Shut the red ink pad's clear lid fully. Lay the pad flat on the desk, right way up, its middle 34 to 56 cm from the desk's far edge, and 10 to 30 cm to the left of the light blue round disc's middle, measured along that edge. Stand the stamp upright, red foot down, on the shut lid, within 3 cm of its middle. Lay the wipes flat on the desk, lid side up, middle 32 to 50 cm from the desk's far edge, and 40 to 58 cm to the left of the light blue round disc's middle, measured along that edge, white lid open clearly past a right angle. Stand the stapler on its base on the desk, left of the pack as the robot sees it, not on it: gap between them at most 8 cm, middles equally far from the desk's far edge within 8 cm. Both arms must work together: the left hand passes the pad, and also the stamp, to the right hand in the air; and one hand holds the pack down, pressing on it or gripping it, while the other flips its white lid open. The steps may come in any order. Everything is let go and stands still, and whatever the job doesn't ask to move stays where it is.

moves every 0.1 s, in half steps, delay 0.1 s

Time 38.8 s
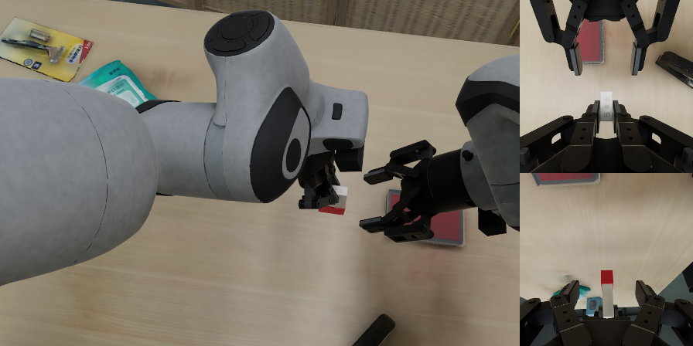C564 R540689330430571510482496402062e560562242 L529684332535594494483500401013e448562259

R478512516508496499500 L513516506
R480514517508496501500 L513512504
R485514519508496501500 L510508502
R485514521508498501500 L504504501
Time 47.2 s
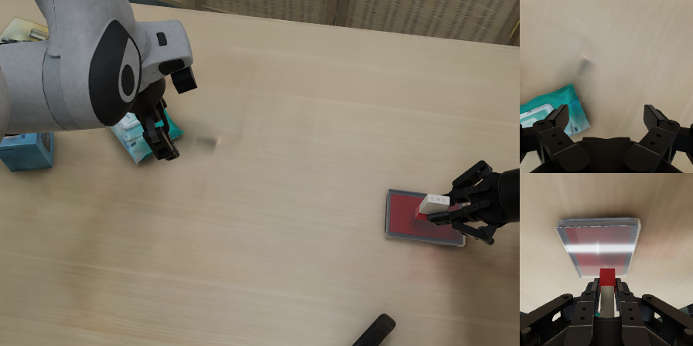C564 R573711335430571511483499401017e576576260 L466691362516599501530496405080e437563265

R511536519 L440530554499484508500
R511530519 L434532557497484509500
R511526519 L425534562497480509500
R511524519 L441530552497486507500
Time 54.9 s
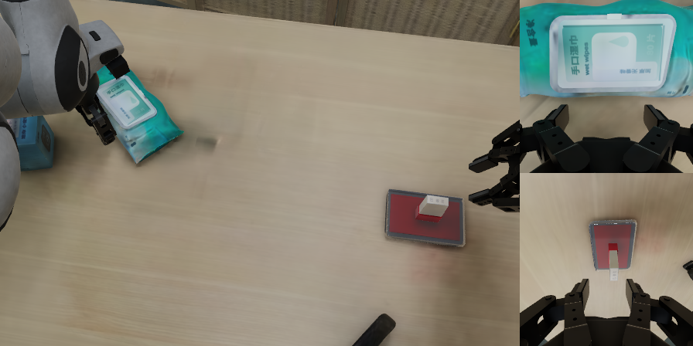C564 R582688338456589507481499402028e566565246 L433718382501600501558500419080e437581291

R428488479492510465473 L518520548499534504500
R424504477493510469486 L516522548499536504500
R428514479493510469500 L511522547497538507500
R434516482493510471500 L509522545497538507500
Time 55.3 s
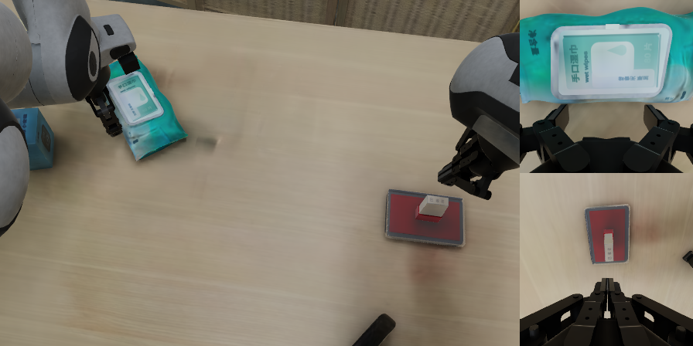C564 R569686338475597505478499402002e558561240 L437717386502600502543500410080e437583293

R423516486493510469500 L513522545497540507500
R417512487493510467500 L519522544499542506500
R425510487493510469499 L518522540499540506500
R449506488497508480499 L525522541497544507500
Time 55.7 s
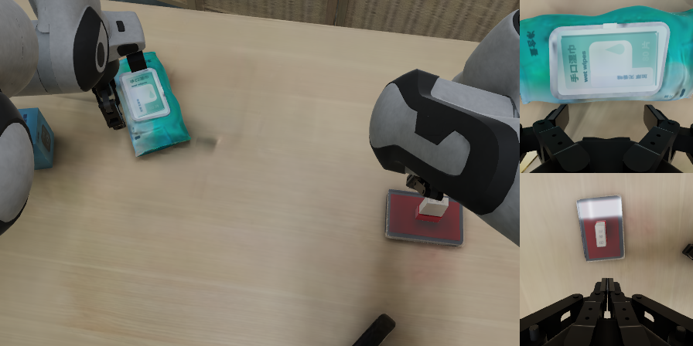C564 R557688337492600501475499403002e554560239 L441717390502600502525501403080e437585295

R478504487500506490499 L529522542497550507500
R504504487501506496499 L537522543497556507500
R514504486500506498499 L543524542499558506500
R512504486500506498499 L550524537499558506500
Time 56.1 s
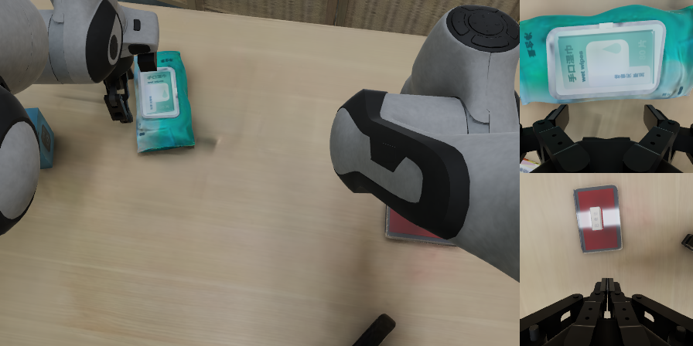C564 R553688338496600501475500403002e553560239 L447717394503600501500501400080e438587297

R510504486500506498499 L554524532499558506500
R508504487 L557524526499558506500
R503502491 L558524519499558506500
R499500496 L560524511499558506500
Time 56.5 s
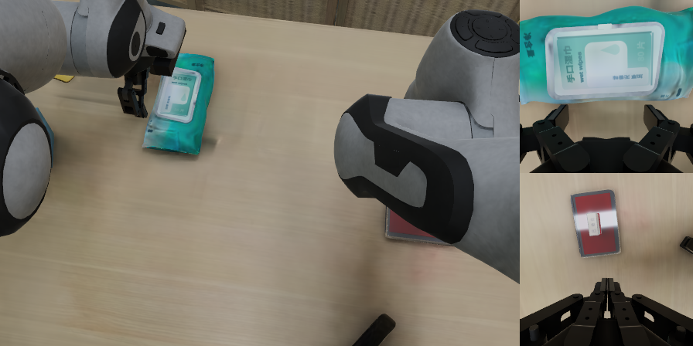C564 R555689336497600500473499404002e553560238 L457717396503600501472502404080e439589298

L563524504499558506500
L567524492499554508500
L572524481499552508500
L561522478499542508500
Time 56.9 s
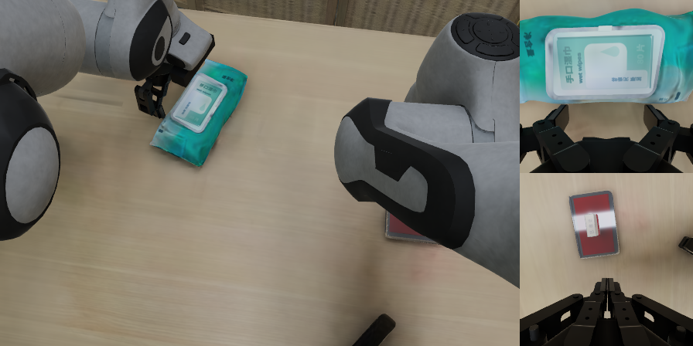C564 R554689336497600501472500404002e553560238 L469717394503600501447503415080e441590298

L561524464499536508500
L557524453499530508500
L547522452499524508500
L547518440501520508500
